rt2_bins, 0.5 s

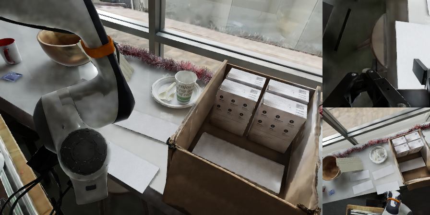R 238 -146 40, 14 52 -84, 92 25 30, 58. Camera 134 -542 603, 52 53 -68, 73 -69 2

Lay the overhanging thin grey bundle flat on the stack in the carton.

0 141 119 127 124 77 115 87
